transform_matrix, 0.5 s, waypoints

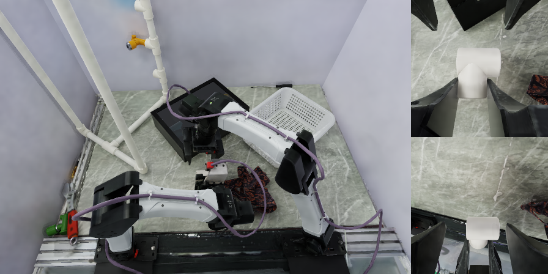R 249 54 157, 7 20 -98, 12 -97 -20, 74. L 179 48 127, 90 19 -38, 12 -97 -20, 33. Camera -141 32 851, 57 0 -82, -2 -100 -2
right matrix: 0.990 0.123 0.067 0.249 0.107 -0.973 0.204 0.054 0.091 -0.195 -0.977 0.157; gripper: 0.074
left matrix: 0.412 0.117 0.904 0.179 -0.137 -0.973 0.188 0.048 0.901 -0.201 -0.385 0.127; gripper: 0.033

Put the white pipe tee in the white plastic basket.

right matrix: 0.991 0.119 0.061 0.232 0.105 -0.974 0.198 0.051 0.083 -0.190 -0.978 0.142; gripper: 0.075
left matrix: 0.397 0.122 0.910 0.180 -0.152 -0.969 0.196 0.051 0.905 -0.216 -0.366 0.129; gripper: 0.017
